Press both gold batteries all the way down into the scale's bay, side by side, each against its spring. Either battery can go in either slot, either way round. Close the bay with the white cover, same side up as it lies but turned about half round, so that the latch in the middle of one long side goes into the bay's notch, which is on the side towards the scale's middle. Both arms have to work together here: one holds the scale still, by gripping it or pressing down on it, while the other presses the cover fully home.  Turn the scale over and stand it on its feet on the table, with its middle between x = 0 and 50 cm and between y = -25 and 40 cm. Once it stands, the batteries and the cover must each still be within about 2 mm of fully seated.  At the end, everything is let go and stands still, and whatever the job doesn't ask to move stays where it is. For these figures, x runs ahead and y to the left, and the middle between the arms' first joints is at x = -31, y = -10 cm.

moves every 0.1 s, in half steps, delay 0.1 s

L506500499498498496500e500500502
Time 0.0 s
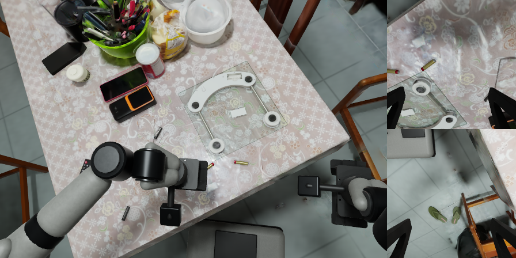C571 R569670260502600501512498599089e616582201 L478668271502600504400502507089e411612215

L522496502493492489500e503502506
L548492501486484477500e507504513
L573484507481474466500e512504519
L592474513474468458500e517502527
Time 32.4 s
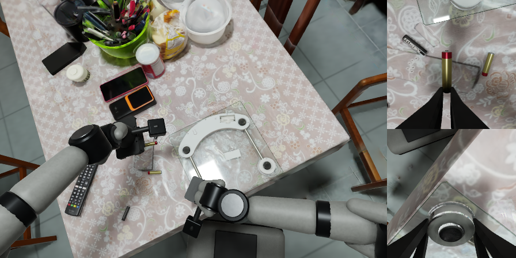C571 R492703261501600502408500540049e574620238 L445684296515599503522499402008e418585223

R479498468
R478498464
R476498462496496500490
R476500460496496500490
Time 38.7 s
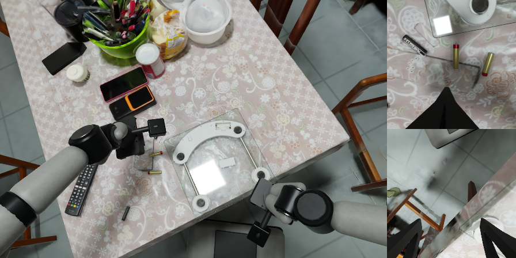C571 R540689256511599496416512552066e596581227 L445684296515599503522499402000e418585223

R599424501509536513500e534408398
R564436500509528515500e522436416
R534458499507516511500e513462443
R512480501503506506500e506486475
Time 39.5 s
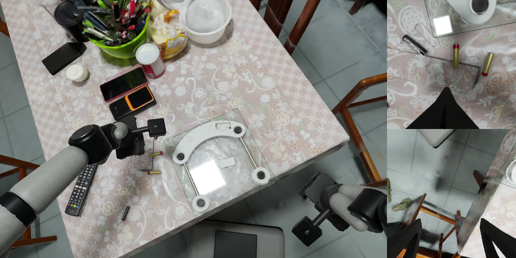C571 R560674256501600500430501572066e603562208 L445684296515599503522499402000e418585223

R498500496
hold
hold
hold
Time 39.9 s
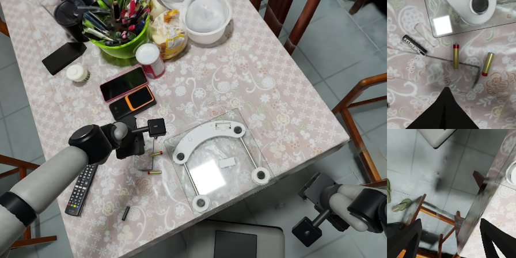C571 R560674256500600499430501571066e603562208 L445684296515599503522499402000e418585223

L499528494501500494532
L499556486503498490532
L494556484501496492523
L494554478499496492505
L499542488503498490500
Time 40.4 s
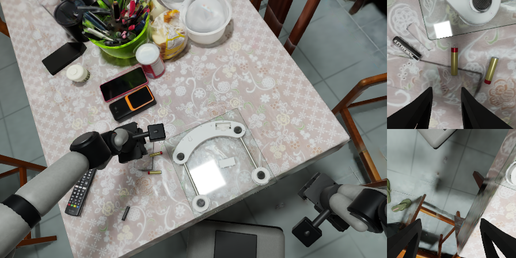C571 R560674256500600499430501571066e603562208 L445692294520598504522500402030e417589223

L497538490501498492500
L495528494501498494500
L498524498
L500518502
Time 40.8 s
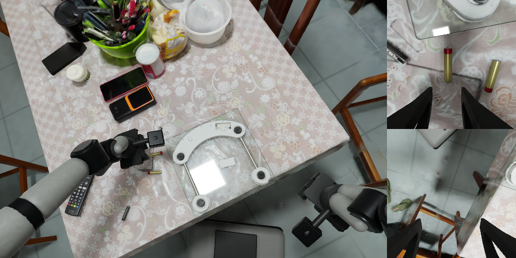C571 R560674256500600499430501571066e603562208 L445698292525597505522499403030e417592223

L500516504
L498514504
L498512504
L498508504
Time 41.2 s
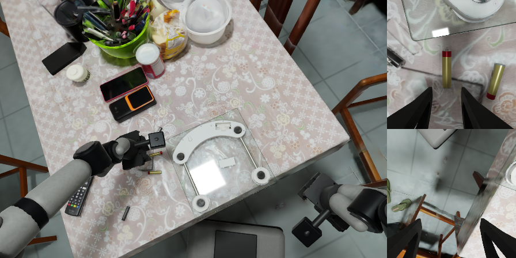C571 R560674256500600499430501571066e603562208 L445701292526596505523499403030e417594224

L498508504
L496510504
L496512504
L496508504
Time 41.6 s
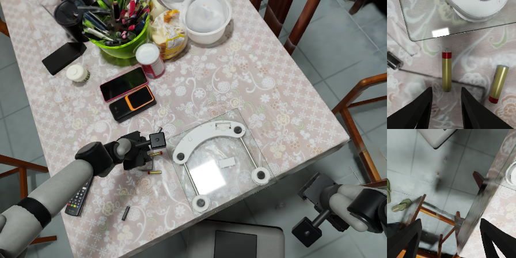C571 R560674256500600499430501571066e603562208 L445703292526596505523499403030e417595224

L498502504
L498498504
L496498504
L496498504
L496498504
hold
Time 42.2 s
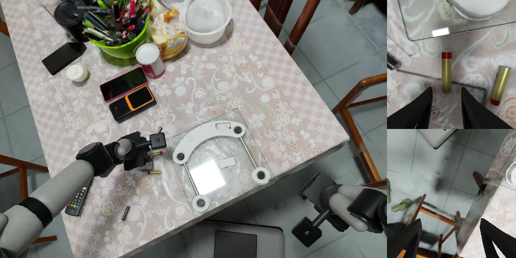C571 R560674256500600499430501571066e603562208 L445703292526596505523499403030e418596225

hold
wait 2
L500504498500500500495
L498508496500500500495
L498508496500500500490
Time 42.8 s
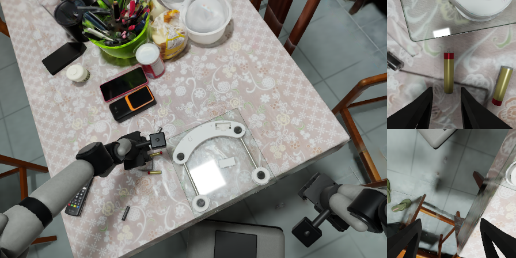C571 R560674256500600499430501571066e603562208 L445703293526596506523500403028e418596225

L498506496500500500490
L498502498500500500490
L498502498498498500491
L498502498498498500492
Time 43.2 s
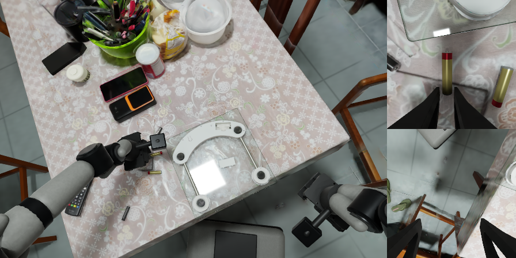C571 R560674256500600499430501571066e603562208 L445704293526596506522500403013e418596225

L498502498498498502494
L498502498498500500495
L498502498498500500495
L498502498500500500495
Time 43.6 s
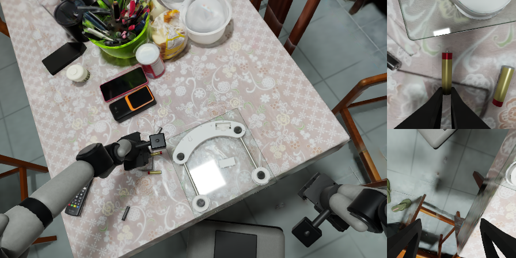C571 R560674256500600499430501571066e603562208 L445704293526596507523500403009e418596224

L502486498500500500505
L502470498
L521440508
L542418518
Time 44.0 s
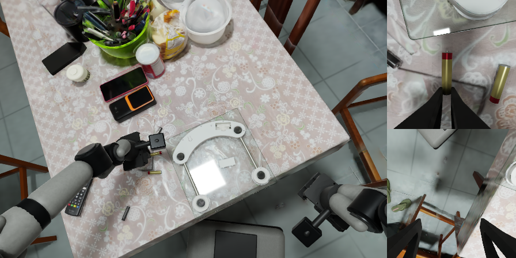C571 R560674256500600499430501571066e603562208 L445701292525596506523500403009e417594224

L559406527
L559408525
L533448511
L512482501
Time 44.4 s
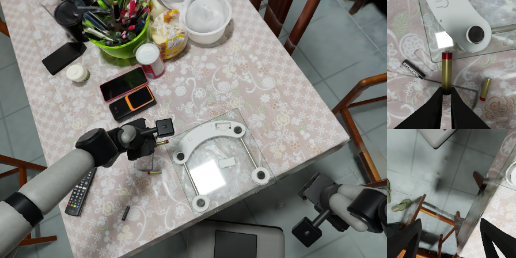C571 R560674256500600499430501571066e603562208 L454684297525596508523502403009e418587224

L501502494
L501506492
L501504492
L501504492
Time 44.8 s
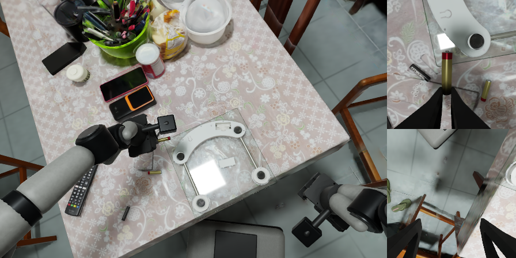C571 R560674256500600499430501571066e603562208 L456682298526596508523502403009e418586224

L499504494
hold
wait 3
L504504502498502502500e505504506
L519514510497506506500e512516521
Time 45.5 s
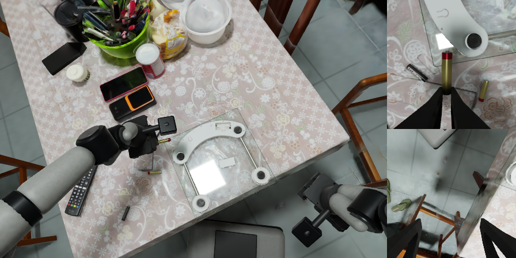C571 R560674256500600499430501571066e603562208 L456683297526596507523501403009e418586224

L538526522495510511500e526532542
L562532536495516515500e542544558
L583532544496520518500e559550569
L601530549496520520500e573552573
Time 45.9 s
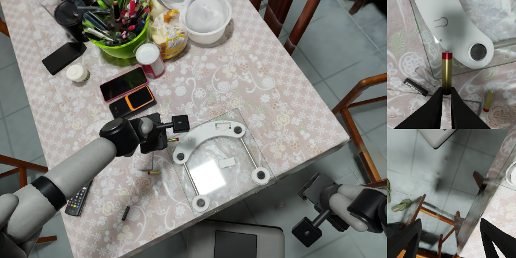C571 R560674256500600499430501571066e603562208 L462690301517599500517497401009e424593232

L615522547498518520500e585550572
L619510547502516518500e593542565
L617498543506514516500e592532554
L604492534505512514500e584524542
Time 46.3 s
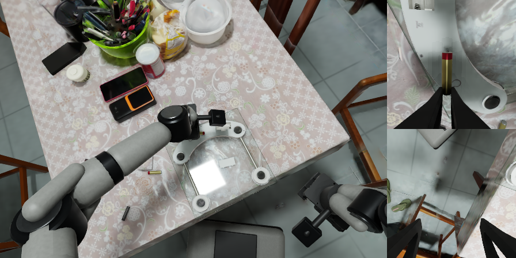C571 R560674256500600499430501571066e603562208 L482695309502600497507497400009e439602245

L585488526505508512500e569516532
L556490517505504508500e546508518
L525492510e519502508
L501496506
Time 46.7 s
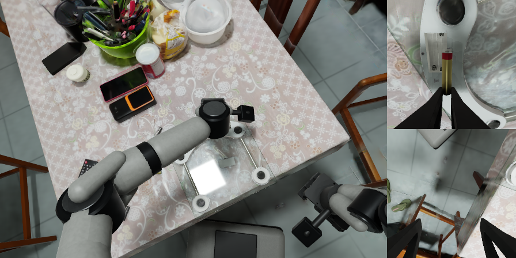C571 R560674256500600499430501571066e603562208 L497693312496600499502499400009e451605251

L493498507
L493498507
L495496507
L496496504
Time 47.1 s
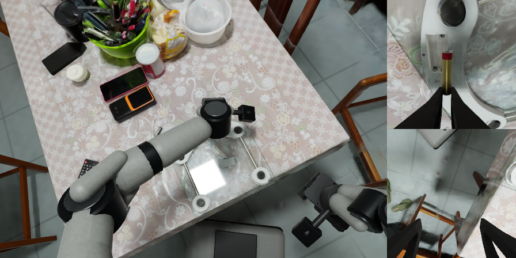C571 R560674256500600499430501571066e603562208 L497693312496600499502499400009e452606251

L498496504
hold
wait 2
L500504504
L503508506
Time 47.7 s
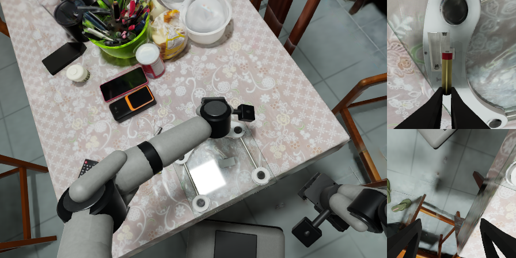C571 R560674256500600499430501571066e603562208 L496693313495600500502500400009e452605251

L504510504500498502500
L514508501
L514510499
L508510499
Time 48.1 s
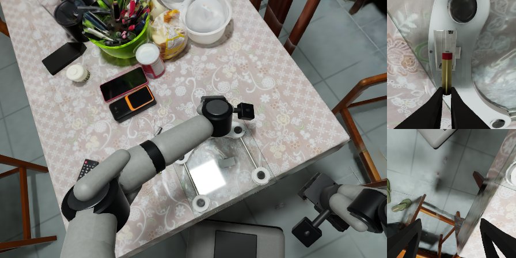C571 R560674256500600499430501571066e603562208 L496694314493600501503501400009e453606251

L504512500
L506506499
L508502501
L508500501
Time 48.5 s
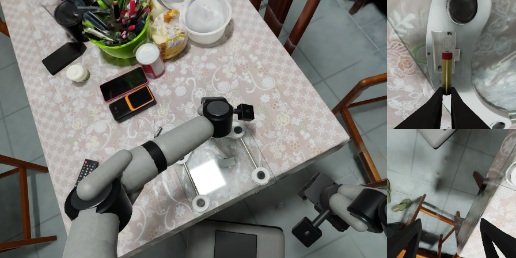C571 R560674256500600499430501571066e603562208 L496695314493600500504500400009e454607251

L508500501
L506502501
L506502501
L504500502
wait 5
L506506497
L510510495500502498500
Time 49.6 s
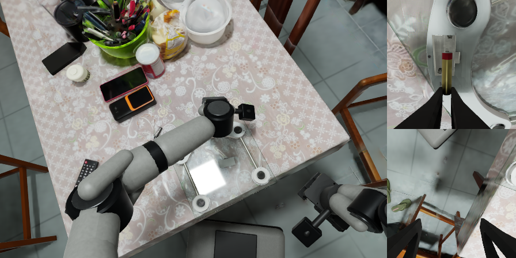C571 R560674256500600499430501571066e603562208 L497695314494600500503501400009e454607251

L513514493
L512514495
L514512497
L516508496
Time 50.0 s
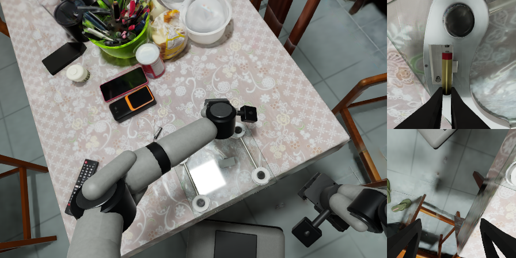C571 R560674256500600499430501571066e603562208 L499697313494600500503500400009e455608251

L514506497
L514504495
L518504494500500496500
L515504493499500494500
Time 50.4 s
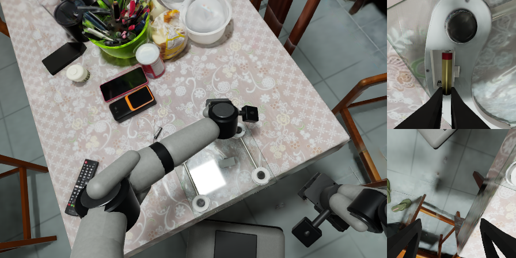C571 R560674256500600499430501571066e603562208 L500698314494600501503501400009e456609252

L511506493497500492500
L511506493497500490500
L511506493499502488500
L511508491499502488500
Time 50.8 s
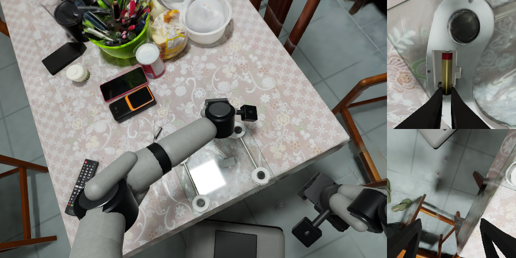C571 R560674256500600499430501571066e603562208 L499699314497600501504501400009e455610251

L509510489499502490500
L511508489499502492500
L511506489
L511506491
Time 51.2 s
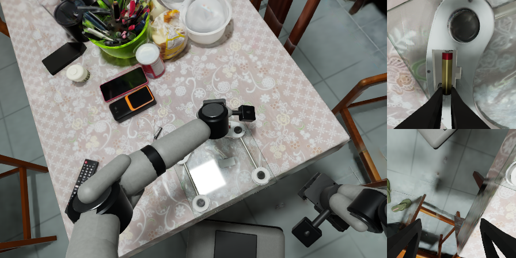C571 R560674256500600499430501571066e603562208 L499699314502600502504502400009e453611250

L511506491
L511506489
L511506489
L513506489
L511506489
L511504487
L513504485
L512504483
L512504483
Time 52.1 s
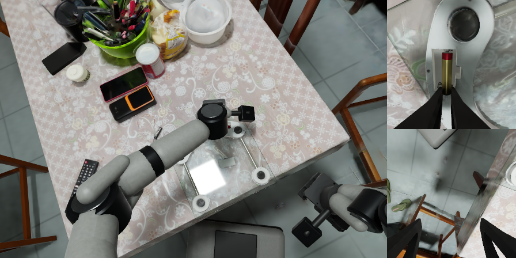C571 R560674256500600499430501571066e603562208 L499699314502600502504502400009e452611250

L513504485
L513506487
L515506487
L513506487
L513504487
L513504487
L513504487
L513504489
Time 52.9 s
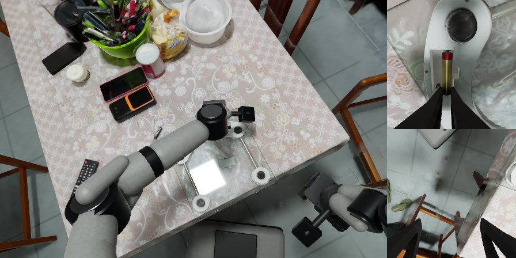C571 R560674256500600499430501571066e603562208 L499699313503600502504502400009e452611250

L511502491
L509502493
L509502493
L509504491
L509506493
L509508491
L507510491
L507508491
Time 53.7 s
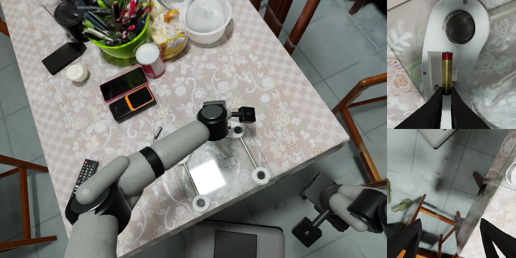C571 R560674256500600499430501571066e603562208 L500700313503600502505502400009e452611250

L507508491
L507508491
L507508491
L507508491
L507508491
L507508491
L507508491
L507508491496502500514
L507508491498502500508
L505506493
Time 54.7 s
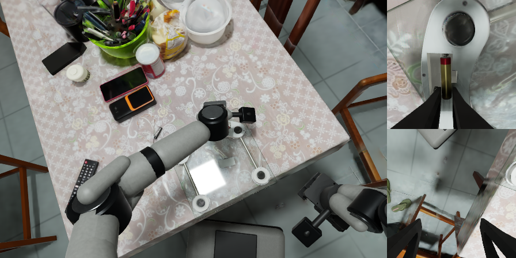C571 R560674256500600499430501571066e603562208 L501700313503600502504502400015e452612250

L500500500
L500500500500500500500
hold
L496500500
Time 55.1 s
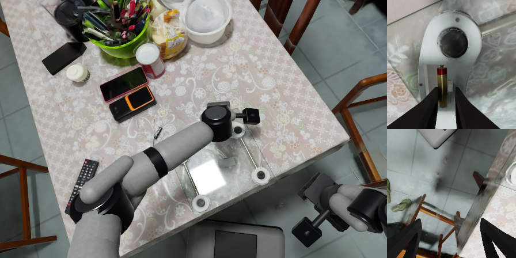C571 R560674256500600499430501571066e603562208 L503700312504600501503501400018e453612250

L496500500
L496498504500500500504
L495498509
L493486511
L489476509
